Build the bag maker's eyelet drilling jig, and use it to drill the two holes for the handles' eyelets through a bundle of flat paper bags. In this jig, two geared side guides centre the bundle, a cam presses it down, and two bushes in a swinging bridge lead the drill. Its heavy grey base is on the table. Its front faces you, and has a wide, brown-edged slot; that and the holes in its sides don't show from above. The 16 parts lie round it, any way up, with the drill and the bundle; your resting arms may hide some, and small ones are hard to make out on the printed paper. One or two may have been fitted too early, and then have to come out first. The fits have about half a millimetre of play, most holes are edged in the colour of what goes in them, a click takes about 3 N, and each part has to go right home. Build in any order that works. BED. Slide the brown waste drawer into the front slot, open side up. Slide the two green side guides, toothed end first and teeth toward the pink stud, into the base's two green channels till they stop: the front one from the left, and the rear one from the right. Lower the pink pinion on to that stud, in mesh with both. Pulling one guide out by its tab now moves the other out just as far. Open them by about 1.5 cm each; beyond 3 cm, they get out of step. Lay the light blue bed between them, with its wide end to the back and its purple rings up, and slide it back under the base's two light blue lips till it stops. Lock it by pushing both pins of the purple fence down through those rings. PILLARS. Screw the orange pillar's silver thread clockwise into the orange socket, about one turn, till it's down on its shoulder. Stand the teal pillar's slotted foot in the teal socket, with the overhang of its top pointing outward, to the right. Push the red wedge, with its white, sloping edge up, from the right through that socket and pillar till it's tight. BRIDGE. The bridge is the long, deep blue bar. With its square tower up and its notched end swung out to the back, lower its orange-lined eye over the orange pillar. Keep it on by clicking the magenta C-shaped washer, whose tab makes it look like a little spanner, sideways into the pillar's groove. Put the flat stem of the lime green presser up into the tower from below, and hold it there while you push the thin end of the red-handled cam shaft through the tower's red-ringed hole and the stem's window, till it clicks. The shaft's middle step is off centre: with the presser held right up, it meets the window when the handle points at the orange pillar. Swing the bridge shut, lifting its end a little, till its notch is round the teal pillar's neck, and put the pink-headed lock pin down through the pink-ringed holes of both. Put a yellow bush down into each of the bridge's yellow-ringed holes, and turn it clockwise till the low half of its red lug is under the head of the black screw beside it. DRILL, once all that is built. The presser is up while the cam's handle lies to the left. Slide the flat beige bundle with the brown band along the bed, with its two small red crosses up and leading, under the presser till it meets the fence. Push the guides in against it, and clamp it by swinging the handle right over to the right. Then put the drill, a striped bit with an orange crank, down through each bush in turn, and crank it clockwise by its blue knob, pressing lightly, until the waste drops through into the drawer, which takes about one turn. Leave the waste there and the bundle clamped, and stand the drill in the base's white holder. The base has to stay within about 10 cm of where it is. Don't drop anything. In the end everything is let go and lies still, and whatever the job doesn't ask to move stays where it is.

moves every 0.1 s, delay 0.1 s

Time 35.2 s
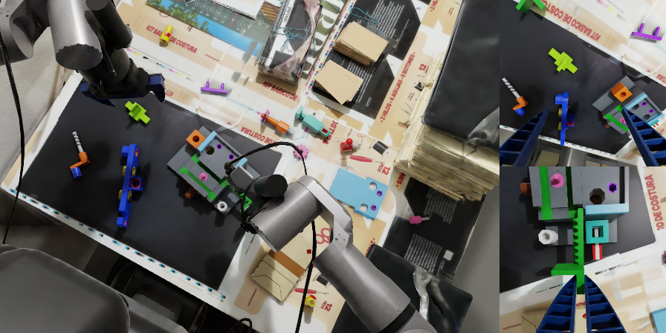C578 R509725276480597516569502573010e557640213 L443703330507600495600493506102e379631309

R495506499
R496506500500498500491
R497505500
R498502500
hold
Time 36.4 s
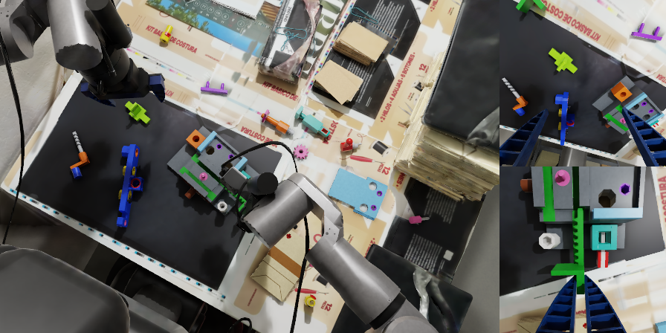C578 R506729277481597514566502575010e555642216 L443703330507600495600493506102e379631309

R497500503
R498499503
R498498503
R498498503
R498498503
R498498503
R498498503
R498498503
R498498503
R498498503
R498498503
R498498503
R498498503
R498498503
R500499502
R503500500
R504500500
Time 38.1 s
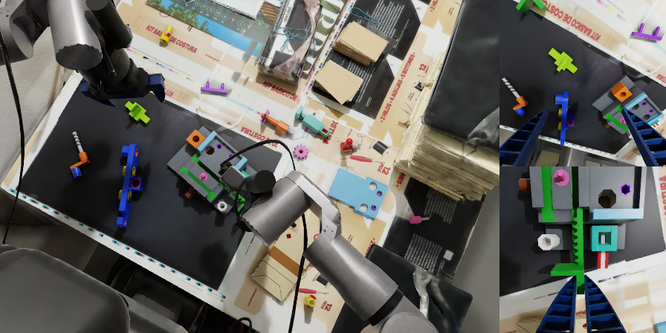C578 R506729277481597514566502575010e555643217 L443703330507600495600493506102e379631309

R502500500
R499500501
R498499503
R497499503
R499499502
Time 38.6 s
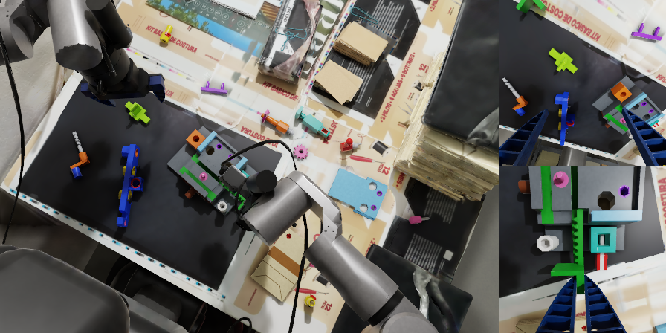C578 R506729277481597514566502575010e555643217 L443703330507600495600493506102e379631309

hold
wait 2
R495499504
R490498507
R486498511
R482498515
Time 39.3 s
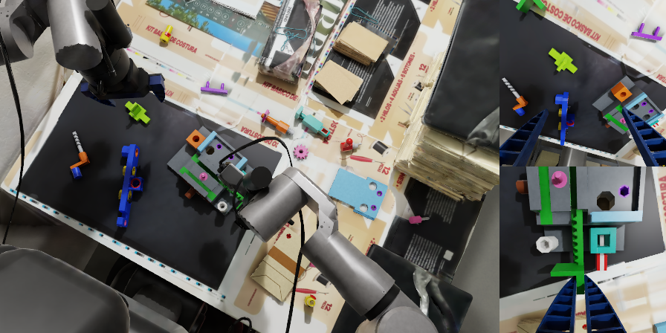C578 R506729278483598512566502575010e554643219 L443703330507600495600493506102e379631309

R477498518502499502491
R473498521503499503491
R471498523503499503491
R481499516
R500500500
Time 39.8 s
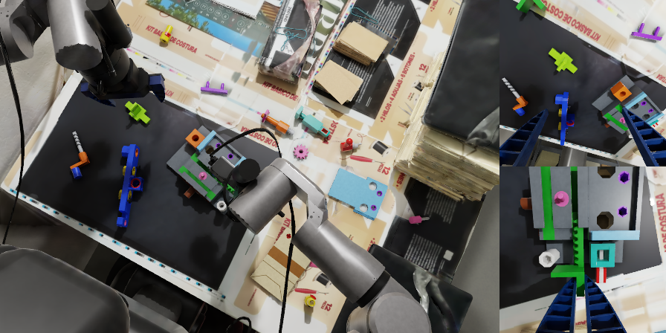C578 R500729282482597514566502575010e552644223 L443703330507600495600493506102e379631309

R500500500500500500491
R504501496
R498501501
R501501499
hold
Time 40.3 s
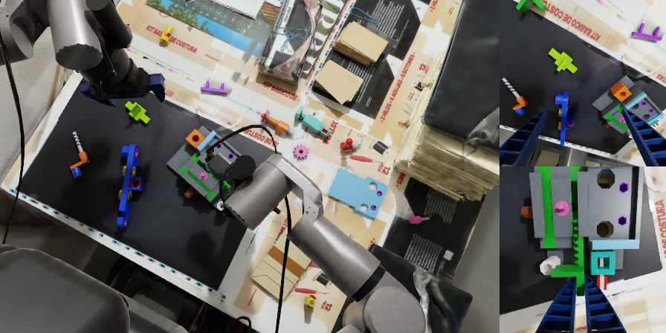C578 R499729283482597514566502575010e551645225 L443703330507600495600493506102e379631309

R503501498
R504501497500499500491
R502500498
R499500500
R498501501
R498502501
R499501501
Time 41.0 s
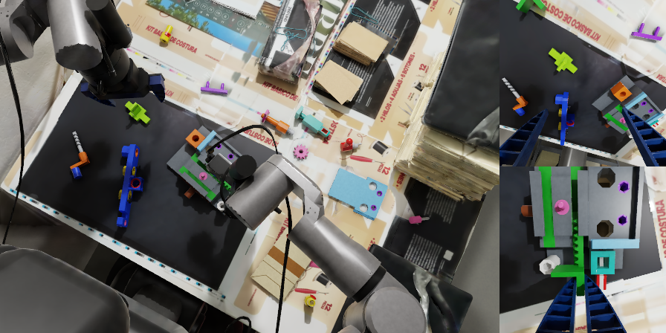C578 R499729283481597514566502575010e551645225 L443703330507600495600493506102e379631309

hold
R499500500
R498500499
R496501502
R493501505
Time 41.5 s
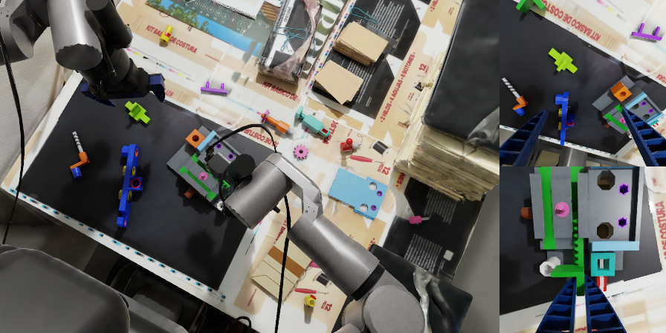C578 R498729284481597514566502575010e551645226 L443703330507600495600493506102e379631309

R492501506
R493501505
R493501505
R492501506
R495501504
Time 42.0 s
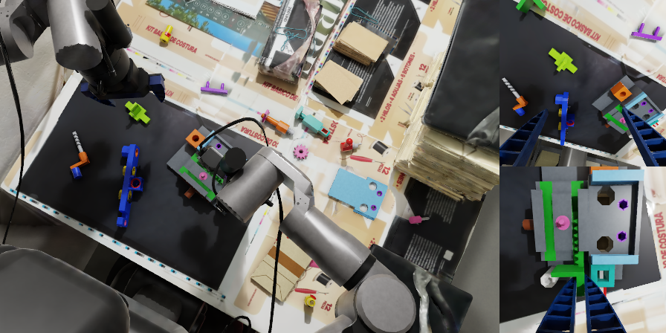C578 R495729287481597514566502575010e548646229 L443703330507600495600493506102e379631309

R496501503
R496501503
R495501503
R496501503
R495501504
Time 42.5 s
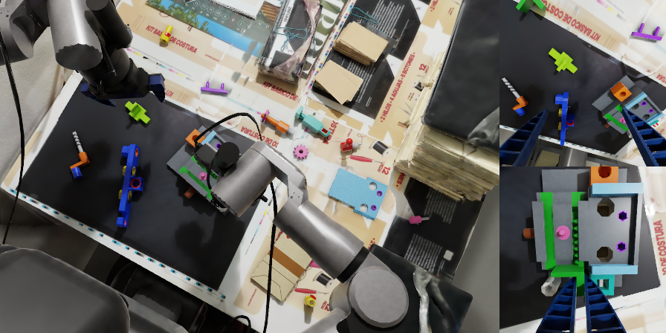C578 R492729289481597514566502575010e546646232 L443703330507600495600493506102e379631309

R495501504
R498501502
hold
hold
hold
R500501499500500500514 L497503505499492501460
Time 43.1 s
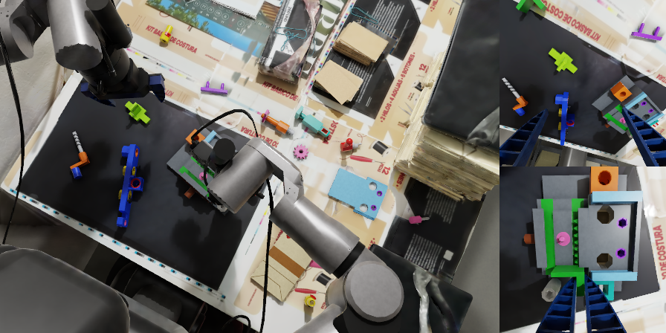C578 R491729291481597514566502575010e545647234 L443703330507600495600493506102e379631309

R500501499500500500506 L493505509499484502460
R502492498 L491507511499481502460
R503483498 L492506511499481502460
R513474497501504502500 L491506511499482502464
R521472495500507504500 L492506509500484501479
